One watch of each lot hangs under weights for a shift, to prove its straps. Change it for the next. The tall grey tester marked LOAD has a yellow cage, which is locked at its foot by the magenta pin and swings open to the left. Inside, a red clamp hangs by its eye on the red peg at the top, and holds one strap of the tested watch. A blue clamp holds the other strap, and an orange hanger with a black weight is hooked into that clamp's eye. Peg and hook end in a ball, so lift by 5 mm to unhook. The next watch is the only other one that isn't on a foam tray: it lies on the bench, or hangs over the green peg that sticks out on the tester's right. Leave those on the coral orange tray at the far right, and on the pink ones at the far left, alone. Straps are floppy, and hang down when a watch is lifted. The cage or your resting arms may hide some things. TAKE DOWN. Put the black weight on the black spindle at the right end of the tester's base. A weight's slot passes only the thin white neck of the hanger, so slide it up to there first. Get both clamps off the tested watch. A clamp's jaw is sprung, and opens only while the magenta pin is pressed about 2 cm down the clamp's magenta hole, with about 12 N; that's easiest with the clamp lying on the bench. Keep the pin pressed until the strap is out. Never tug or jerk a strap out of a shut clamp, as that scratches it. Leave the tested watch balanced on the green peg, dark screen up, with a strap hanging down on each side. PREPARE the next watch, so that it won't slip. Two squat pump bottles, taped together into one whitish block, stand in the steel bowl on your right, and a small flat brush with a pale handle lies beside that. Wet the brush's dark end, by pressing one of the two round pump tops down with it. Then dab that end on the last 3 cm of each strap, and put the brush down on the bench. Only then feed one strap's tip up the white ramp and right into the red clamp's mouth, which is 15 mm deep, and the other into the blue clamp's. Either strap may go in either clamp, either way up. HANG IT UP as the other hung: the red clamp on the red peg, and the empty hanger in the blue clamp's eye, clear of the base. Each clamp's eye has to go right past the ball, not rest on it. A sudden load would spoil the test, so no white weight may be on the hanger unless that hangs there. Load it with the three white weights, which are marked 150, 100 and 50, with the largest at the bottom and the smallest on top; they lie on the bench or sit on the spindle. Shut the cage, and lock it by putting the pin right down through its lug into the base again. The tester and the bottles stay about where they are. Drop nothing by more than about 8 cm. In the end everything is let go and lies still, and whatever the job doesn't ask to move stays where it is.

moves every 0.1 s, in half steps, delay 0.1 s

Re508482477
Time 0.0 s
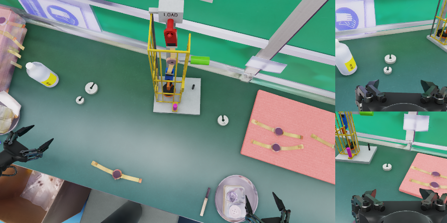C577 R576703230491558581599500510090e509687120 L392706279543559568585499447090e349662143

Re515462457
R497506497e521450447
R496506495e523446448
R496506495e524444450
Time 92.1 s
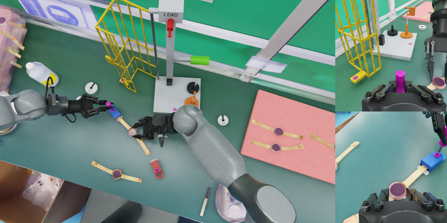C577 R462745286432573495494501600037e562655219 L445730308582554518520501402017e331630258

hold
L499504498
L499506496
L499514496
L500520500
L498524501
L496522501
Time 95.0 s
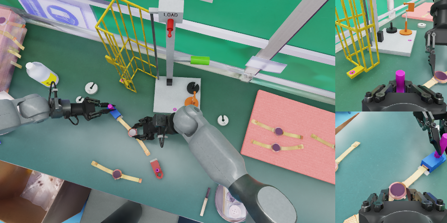C577 R463745286431573495494501600037e563655218 L445736308584551518520502402017e333634259

R529504471 L483530490496500507490
R517476479 L482530488496500507490
R508444490 L482530488496500507490
R502428499 L483530490496500507490
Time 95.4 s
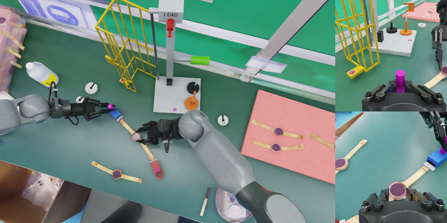C577 R466742281432573495494502600037e567652214 L445736308584551518520502402017e333634259

R504424505 L483522490496500507490
R502426501 L483514492496498507490
R502426501 L485508492498498507490
R510426506502502499490 L488504493
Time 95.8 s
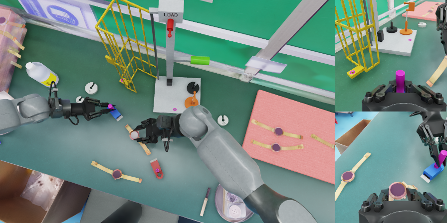C577 R466728281432573495494502600037e570647213 L445736308584552518520502402017e332634259

R515426510502504499490 L490504494497500505490
R518426512502506499490 L491502498497500505490
R532436518500512500490 L492502500
R545444527501518502490 L493500504
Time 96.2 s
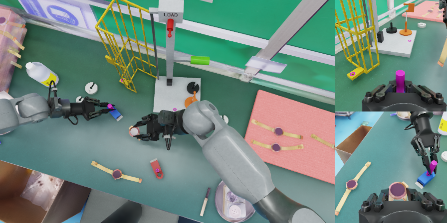C577 R469713283432573498498502600037e574641210 L446734307583553518520502402017e332633259

R554452531502520499490 L494498508
R539468521502514499490 L496498507
R539468521502514499490 L491498511
R549464526500518500490 L486498516
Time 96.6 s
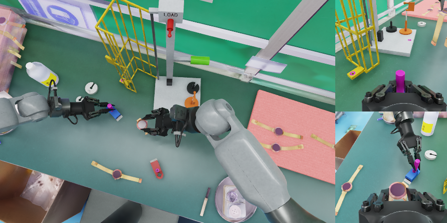C577 R477705288432573506510501600037e577637205 L445734308582554517520501402017e332633259

R557456534500522500490 L485498521
R542470524500516500490 L488500518
R542472524502516499490 L488500518
R549466528500520500490 L486498518
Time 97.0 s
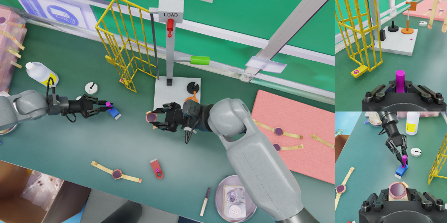C577 R486699293433573514522501598037e580634200 L443734310582554517520501402017e331632259

R558458532500522500490e514470474 L485498521
R542470524502516499490e510472483 L488498518
R548476524501516498490 L493500512
R555474526499520498490 L496500507
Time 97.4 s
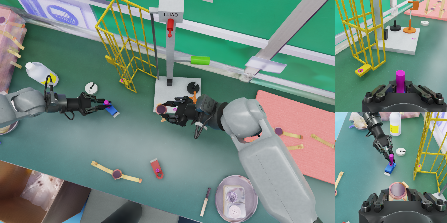C577 R495692298435572523534501594037e582630196 L442734312582554517520501402017e331632259

R561468533500522500490 L497498505
R544474525500516500490 L497498505
R547480527500516500490 L497498505
R554478531500520500490 L497498505
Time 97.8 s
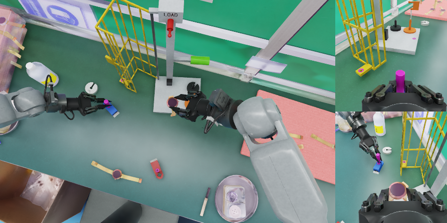C577 R504687303439573530546502589037e583628193 L441734312582554518520501402017e331632259

R568474537502524499490e506474486
R546480525502516499490e506474490
R550486524499514498490
R558486530500518500490
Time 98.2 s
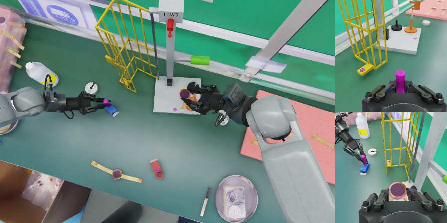C577 R514683309443573538557501582037e583625191 L441734312582554518521501402017e331632259

R568484537500522500490
R548488524500516500490
R547486527500516500490e501480498
R556486532500520500490e502476499
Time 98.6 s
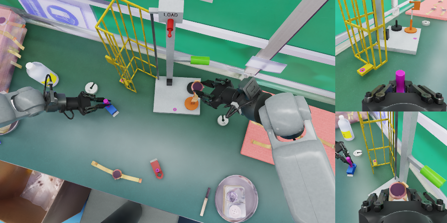C577 R524680315448573545567501575037e584624191 L441734312582554518521501402017e331632259

R571486539501522498490
R548490524500514500490
R541496530500514500490
R544494546500516500490
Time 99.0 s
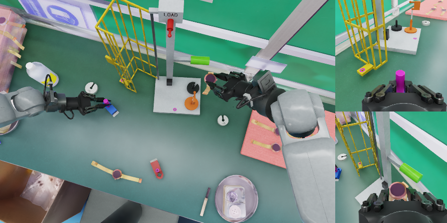C577 R535678322455573551575501566037e584621191 L441734312582554518521501402017e331632259

R543492552500514500490e492478533
R527498561500508500490e486474549
R517504570
R503506557
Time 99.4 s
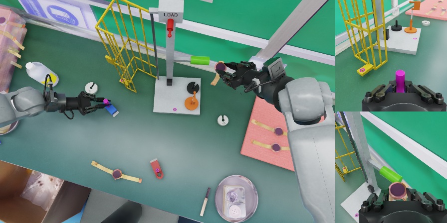C577 R543678332459573555581501559037e582618198 L441734312582554518521501402017e331632259

R482512548500496500490
R468520548500492500490
R451524532498488501490e477482552
R447522512498488501490e483478536
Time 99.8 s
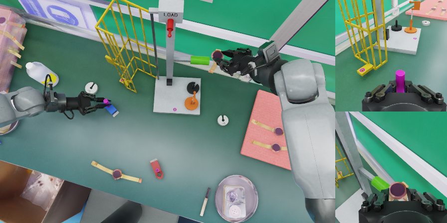C577 R540680342457572554579501562037e578618208 L441734312582554518521501402017e331632259

R463514502499490498490
R471510502499492498490
R475514501499492498490
R478514502500494500490
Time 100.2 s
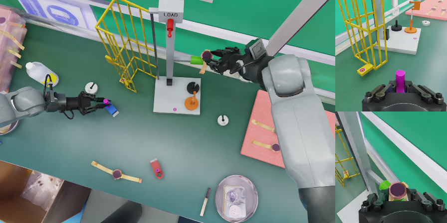C577 R532682343453573551574501567037e576615213 L441734312582554518521501402017e331632259

R484514500500496500490
R485512498e494486510
R491508498e494482508
R498508499499496498490
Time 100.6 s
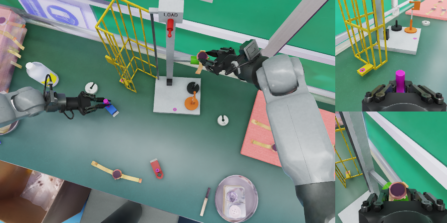C577 R529684344452572550573501568037e575615215 L441734312582554518521501402017e331632259

R498508501
R500514500
R500514500
R500514500
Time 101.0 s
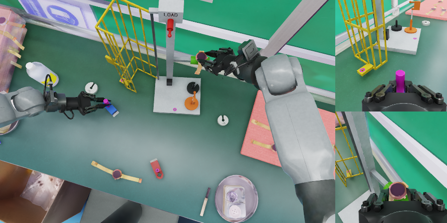C577 R529685344452572549572501570037e574614215 L441734312582554518521501402017e331632259

R500510500
R499506498
R499504498e499490502
Re499490502
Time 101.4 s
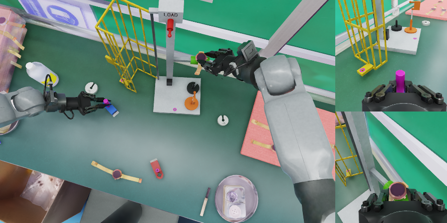C577 R529687344452572549572501569037e574614216 L441734312582554518521501402017e331632259

hold
hold
hold
hold
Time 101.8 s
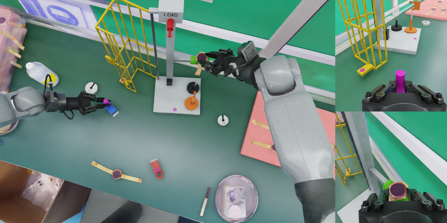C577 R529687344452573549572500569037e574613216 L441734312582554518521501402017e331632259

hold
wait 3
R500500500500500500520
R500500500500500500520
R500500500500500500517
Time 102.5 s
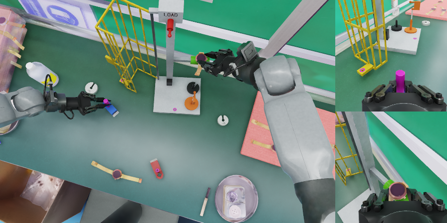C577 R529687344452573549572501570044e574613216 L441734312582554518521501402017e331632259

R502500499498500501506
hold
hold
hold
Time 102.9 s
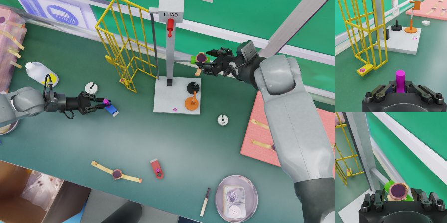C577 R528687344451573549572501570056e574613216 L441734312582554518521501402017e331632259

R513476488
R527452476
R531456454503490495500
R528476436504480491500
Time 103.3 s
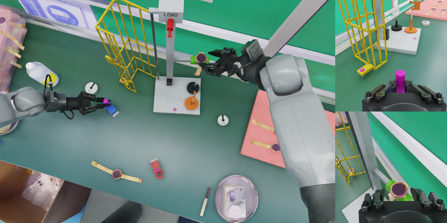C577 R530682340451573548570501571056e576611213 L441734312582554518521501402017e331632259

R519492449502486493500
R512508453502484493500
R505524441504474491500
R507526448500478492500
